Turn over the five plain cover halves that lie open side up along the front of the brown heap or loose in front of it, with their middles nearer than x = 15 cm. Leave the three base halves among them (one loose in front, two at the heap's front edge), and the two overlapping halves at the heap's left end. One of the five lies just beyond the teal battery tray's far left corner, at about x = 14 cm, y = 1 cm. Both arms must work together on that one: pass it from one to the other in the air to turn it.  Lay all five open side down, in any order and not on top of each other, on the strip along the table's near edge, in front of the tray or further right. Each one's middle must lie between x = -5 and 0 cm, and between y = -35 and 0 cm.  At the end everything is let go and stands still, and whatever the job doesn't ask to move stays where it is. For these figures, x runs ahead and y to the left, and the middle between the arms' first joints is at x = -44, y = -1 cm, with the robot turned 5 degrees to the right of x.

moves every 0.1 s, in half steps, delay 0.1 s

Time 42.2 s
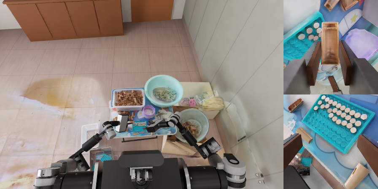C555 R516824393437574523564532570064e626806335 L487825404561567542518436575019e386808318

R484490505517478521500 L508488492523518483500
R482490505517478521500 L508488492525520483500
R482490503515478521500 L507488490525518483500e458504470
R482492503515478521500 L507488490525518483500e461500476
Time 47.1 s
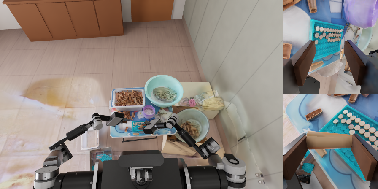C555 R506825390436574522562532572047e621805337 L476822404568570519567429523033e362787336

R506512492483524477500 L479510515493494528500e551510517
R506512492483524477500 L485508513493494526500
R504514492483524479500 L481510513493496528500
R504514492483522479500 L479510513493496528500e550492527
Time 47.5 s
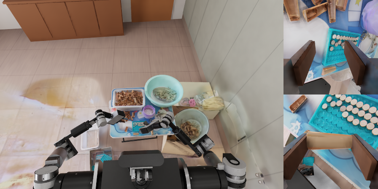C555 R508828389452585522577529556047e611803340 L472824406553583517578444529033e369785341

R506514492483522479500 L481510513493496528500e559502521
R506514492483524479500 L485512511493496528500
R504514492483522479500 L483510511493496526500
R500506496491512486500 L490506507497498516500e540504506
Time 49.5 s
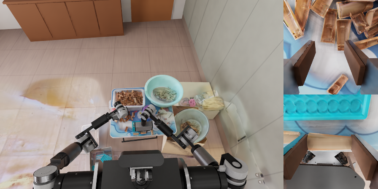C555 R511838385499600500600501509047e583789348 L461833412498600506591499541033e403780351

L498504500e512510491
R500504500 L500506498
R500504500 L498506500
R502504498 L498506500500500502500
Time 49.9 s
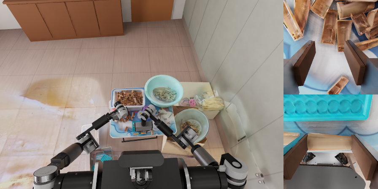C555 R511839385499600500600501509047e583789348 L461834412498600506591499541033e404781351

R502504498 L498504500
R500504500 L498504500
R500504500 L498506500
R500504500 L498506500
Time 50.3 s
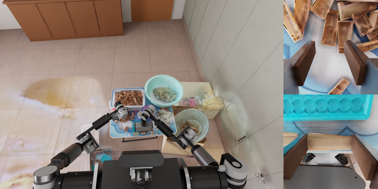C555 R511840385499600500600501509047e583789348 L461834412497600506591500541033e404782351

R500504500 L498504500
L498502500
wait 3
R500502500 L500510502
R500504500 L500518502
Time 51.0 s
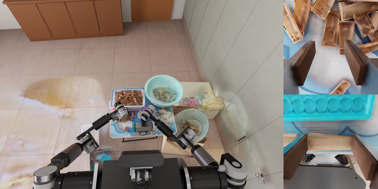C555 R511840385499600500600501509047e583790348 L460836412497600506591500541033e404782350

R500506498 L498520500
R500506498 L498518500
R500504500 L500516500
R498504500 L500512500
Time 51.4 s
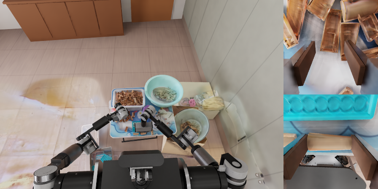C555 R511841385499600500600501509047e583790347 L460840412497600506591500541034e404783349

R498504500500500500514 L502506494
R500502500500500500510 L505502490e511512489
L507500488e513512489
L509500485
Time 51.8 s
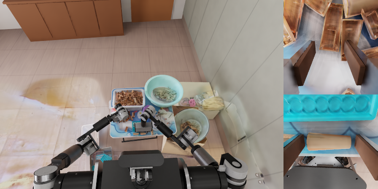C555 R511842385499600500600501509057e583790347 L461840410497600506591500541034e405785348

L507500488
L507500488
L505500486
L505502486
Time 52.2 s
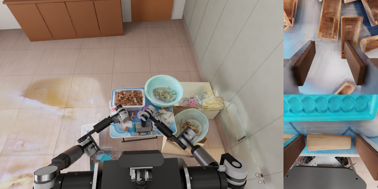C555 R511842385499600500600501509057e583790347 L463840408497600506591500541034e406786346

L507502488
L507500488
Re502494508 L507500486
Re505494510 L507500486e513510489
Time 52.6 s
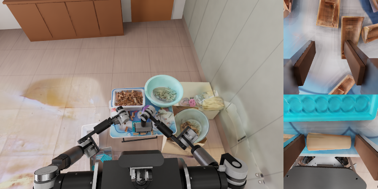C555 R511842384499600500600501509057e583790347 L464840405497600506591500541034e406788345

R500490502 L504492492e514506493
R500484500 L502482496
R500482500 L508482502500500500493
R498480500 L516486503500500500493
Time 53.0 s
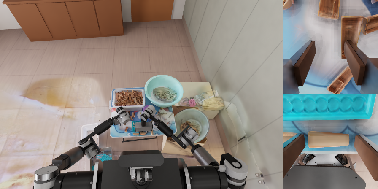C555 R511839385499600500600501509057e583789349 L465838404497600506591500541030e408788345

R498480500 L518486501
R500480500 L518486501
R500482500 L518486501
R498482500 L518486501
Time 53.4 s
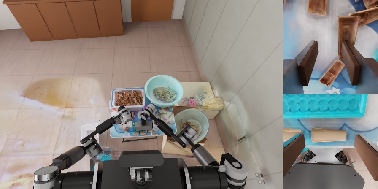C555 R511835385499600500600501509057e583788350 L469835404497600506591500541028e411786346

R498488500 L510492501
hold
hold
hold
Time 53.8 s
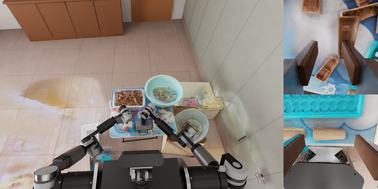C555 R511834385499600500600501509057e583787350 L470834404497600506591500541028e412786346

hold
hold
L492500496500498500485
L486502493500498500485
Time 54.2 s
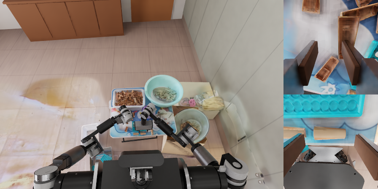C555 R511834385499600500600501509057e583787350 L469834404497600506591500542017e411786346

L481504491500500500494
L481506489
L483508489
L483510491
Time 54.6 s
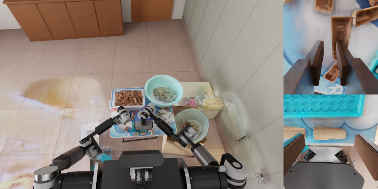C555 R511834385499600500600501509057e583787350 L466835402497600506591500542014e409788345

L490506495
L492508496
L492512496
L492510496
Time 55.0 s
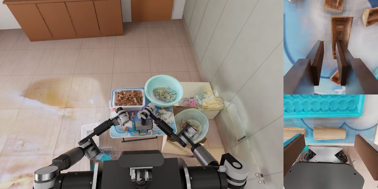C555 R511834385499600500600501509057e583787350 L464837401497600506591500542014e407790343

L496510496
L498512498
L496512498
L496508498
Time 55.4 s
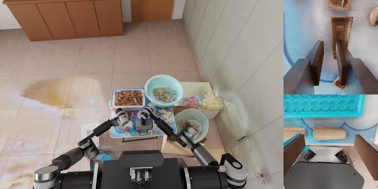C555 R511834385499600500600501509057e583787350 L463839400497600506591500542014e406791342

L500504498500502500492
L500502500500502500492
hold
hold
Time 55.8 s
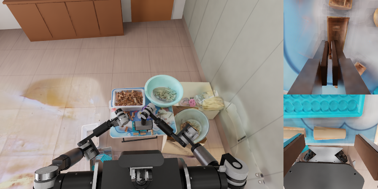C555 R511834385499600500600501509057e583787350 L463840400497600506591500541003e405791342

hold
hold
L500500500500500500508
L500500500500500500508
hold
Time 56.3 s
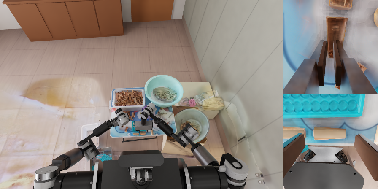C555 R511834385499600500600501509057e583787350 L463840400497600506591500541010e405791342

hold
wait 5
L500492500
L500486500
L506486498500502500517
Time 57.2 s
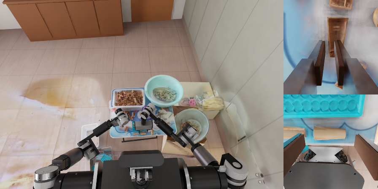C555 R511834385499600500600501509057e583787350 L462838400497600506591500541010e405791342

L510488497500504500517
L510498497500506500505
L510506497500506500500
L506510498
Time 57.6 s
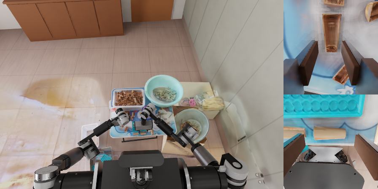C555 R511834385499600500600501509057e583787350 L465838400497600506593500538027e406790343

L500512500
L498512500
L500512500e509508489
L500510500e509508489
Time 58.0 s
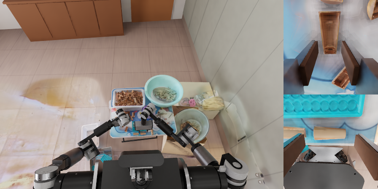C555 R511834385499600500600501509057e583787350 L464840400497600506593500537027e407791342

L502508498
L500504500500500500486
L500502500500500500486
L500500500500500500494
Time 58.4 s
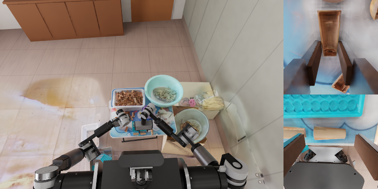C555 R511834385499600500600501509057e583787350 L465841400497600506593500537016e407792341

hold
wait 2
R498496502499500510500 L502490500
R498490502497500518500 L506478498
R500488504497500522500 L512476497503502490507
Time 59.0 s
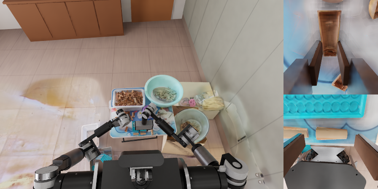C555 R510832385492600499599508509057e586789350 L465839399497600506593500537016e407792341

R498490506497500522500 L518478499505502478500
R500490506497500522500 L518480497505504474500
R498490504497498522500 L518482495507504474500
R498490506497498522485 L520484493507504474500
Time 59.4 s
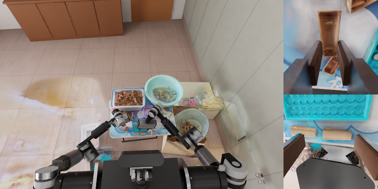C555 R510830386475597497596525510057e593793348 L469834399516598511592481534016e403795337

R498490506497500522485 L520484493507504474500
R500490506497500522494 L520486495507504474500
R500490506497500522500 L522486495505504474500
R498492506497500522500 L522486493505502474500
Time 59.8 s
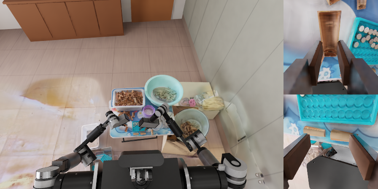C555 R509827388457590495590543509044e599798344 L475830398538591515586459529016e397801330

R498492506497500522500 L522488493507502474500
R500490506497500522500 L522488493507504474500
R500490506497498522500 L522488493505504474500
R498492506497498522500 L522488493505504474500
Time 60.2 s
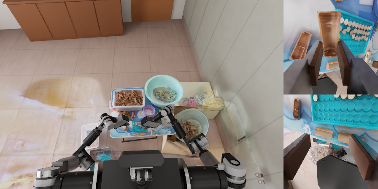C555 R509825389444582493582557509044e603801341 L479827397554582517578443525016e395805323

R498492506497500522500 L522488493507504474500
R498490506495500522500 L522488493507504474500
R498490506495500520500 L524488493505504474500
R498490508497500520500 L524488495505504474500
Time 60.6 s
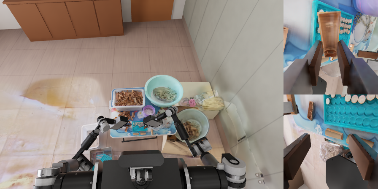C555 R508822391431572491571570507044e606804337 L485824395570568519566427520016e393810316

R500490508497500522500 L522488495505504474500
R500492506497500522500 L522490493505502474500
R498492506497498522500 L522490493507502474500
R498490508497498522500e511508487 L524490493507504474500
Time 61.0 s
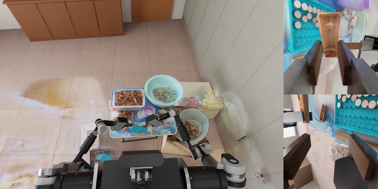C555 R508820392420559489558581507044e608807333 L490822394583552520550414514016e393813309

R498490508497500522500 L524488493505504474500
R498492506497500522500 L522488493505504474500
R498492506497500522500 L520490493505504476500
R500496504499500512500 L512494495503502486500
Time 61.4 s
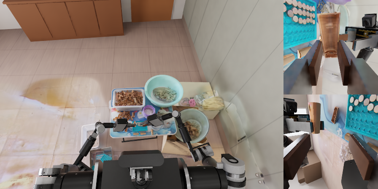C555 R507818394411544488544590505044e609808330 L495819393592533519532406509016e393815304

R500496504499500510500 L512494497503502486500
R498492506499500516500 L516490497503502482500
R498494504497500514500 L514492497503502484500
R498490506497500516500 L516490495505502480500
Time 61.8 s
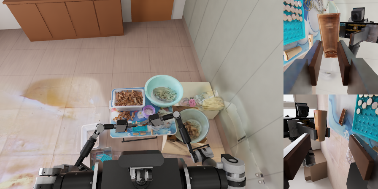C555 R507816395407536487535593504044e608809329 L498817392596522518521402506017e396816302

R498484508497498522500 L520486495505504474500
R498484508497498522500 L522484495505504474500
R496484508497500522500 L522482495505502474500
R496484508497500522500 L522482495505504474500
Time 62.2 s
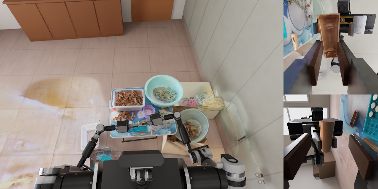C555 R507812397403517486517598502044e605809328 L503813391599499515499400500017e401816300

R498484508497500522500 L520482497507504474500
R498492506499500512500 L510490499503502484500
hold
hold
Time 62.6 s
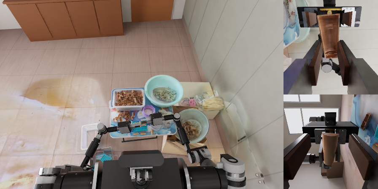C555 R506811398402510486510599501044e603809328 L505812390599490514490401499017e405816300

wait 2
R494500498
R486502497
R482504497
R484502497 Le480500505
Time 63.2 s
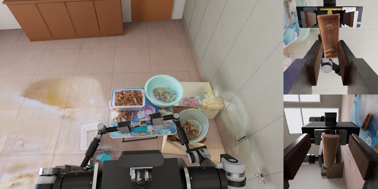C555 R504811398402510486510599501044e603808328 L505812390599490514490401499017e405816300

R490500499500500500473 Le480500505
R498500500500500500473
R500500500500500500489
hold
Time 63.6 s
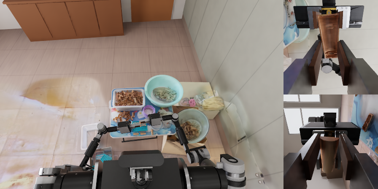C555 R503811398402510486510599501021e602808328 L505812390599490513490401498017e403816301

hold
hold
R500500500500500500506 L500500500500500500514
L500500500500500500510
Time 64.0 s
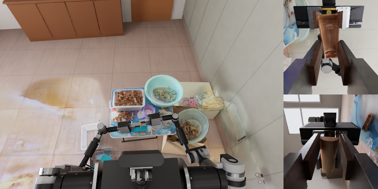C555 R503811398402510486510599501021e602808328 L505812390599490514490401499025e402816301

R510504499500500492500 L492502502498498506500
R522508501501500486500 L484506505497498510500
R526512501503502480500 L482510507495496518500
R526514499503502476500 L483512513493494528500e449496513
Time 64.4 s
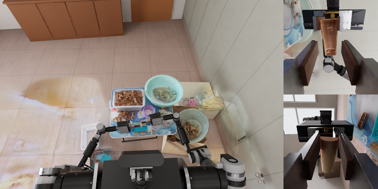C555 R507813397403522487522598502020e606808329 L502814392599502517501400502027e397815302

R526514499503500474500 L485512513494496530500e449492521
R526514499505500474500 L485510513493496528500
R524514499505500474500 L487510515491494528500
R524514499503502474500 L487512515492494530500
